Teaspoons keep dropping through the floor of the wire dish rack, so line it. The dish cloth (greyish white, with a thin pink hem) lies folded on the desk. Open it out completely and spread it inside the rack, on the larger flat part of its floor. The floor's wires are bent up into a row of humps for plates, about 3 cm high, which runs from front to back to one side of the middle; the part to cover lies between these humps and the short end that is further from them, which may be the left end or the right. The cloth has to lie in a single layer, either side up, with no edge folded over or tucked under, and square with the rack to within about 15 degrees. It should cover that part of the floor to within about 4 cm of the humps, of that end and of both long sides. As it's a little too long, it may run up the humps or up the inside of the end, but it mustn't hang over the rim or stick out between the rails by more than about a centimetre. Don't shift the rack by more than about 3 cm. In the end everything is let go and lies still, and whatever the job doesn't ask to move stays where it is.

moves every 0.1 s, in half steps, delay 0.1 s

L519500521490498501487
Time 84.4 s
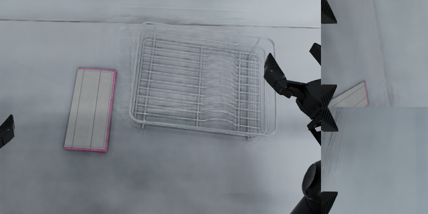C572 R584647336476528593597498526108e578675213 L413684306521556580597500474108e415670180

L540498544478496505487
L553482555482500505489
L557482553488504503481
L538488532488500501485
L531494528478494505489e389434598
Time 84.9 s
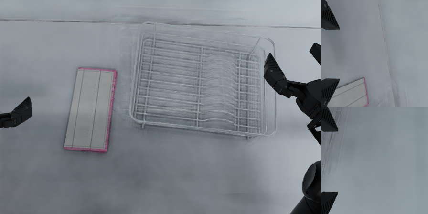C572 R584647336476528593597498526108e578675213 L424685315519568571597498476089e406672202

L521490525474490505500e393428603
L543486526466490506486e379400626
L561486525458488508487e372370646
L547490514456486508490e387370630
L542510496447482511482e409372629
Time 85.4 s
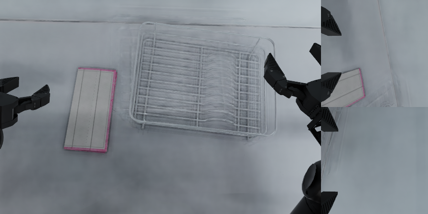C572 R584647336476528593597498526108e578675213 L436684322519574564597497475071e393663217

L541530484441480515485e443390627
L531538480449484515489e475420603
L537538476461490514484e500454576
L553530477474496509487
L561524475478498505491
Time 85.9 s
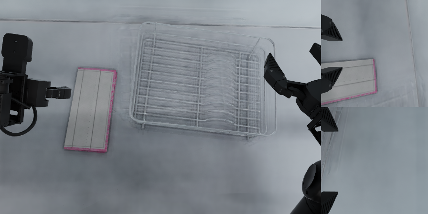C572 R584647336476528593597498526108e578675213 L448689318507593536599497486049e384645240

L559524473480498503490
L556526469482498505492
L554526465482498505495e506458546
L554524461482498505500
L552524461484498505500
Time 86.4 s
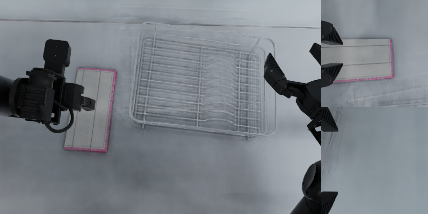C572 R584647336476528593597498526108e578675213 L463696310504598518599498490037e388641251

L550524463484500503500
L529516475490500503500e513476529
L523512483494500504500e511480525
L523510481492500504500
L525512479492500502500
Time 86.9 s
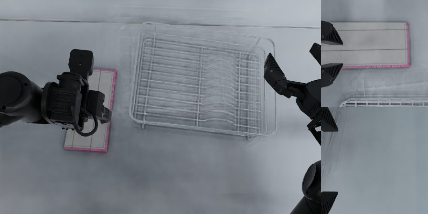C572 R584647336476528593597498526108e578675213 L474700302501600506600500491037e393636260

L519510485494498502500
L515510487e505476518
L513506491496500502500e503468520
L506502492
L508504494498500500500
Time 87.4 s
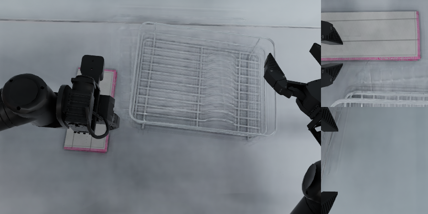C572 R584647336476528593597498526108e578675213 L477702299500600503600500492037e395633263

L508506492496500500500
L511506491e505470518
L508506492e503462520
hold
hold
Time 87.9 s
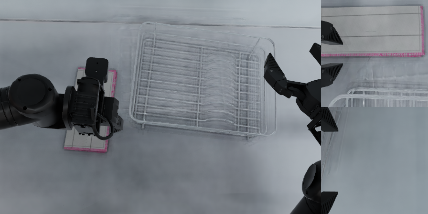C572 R584647336476528593597498526108e578675213 L479704298500600501600500492037e396629266

hold
hold
L502504500
L502508502
L500510502
L498512502e503472512
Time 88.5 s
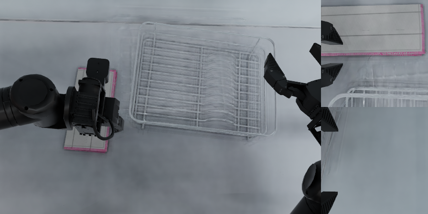C572 R584647336476528593597498526108e578675213 L480704298500600501600500492037e397629266

L498514502498498502500e503466516
L494508506
L498510504
L500512504
L498512504e502480508
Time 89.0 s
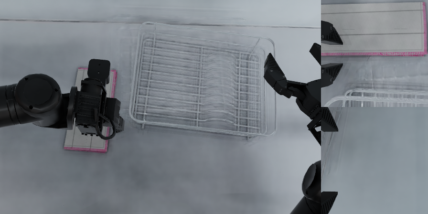C572 R584647336476528593597498526108e578675213 L480707298500600500600500493037e398625269

L498514500e503476510
L496510506
L498510502
L498510502
L498512502
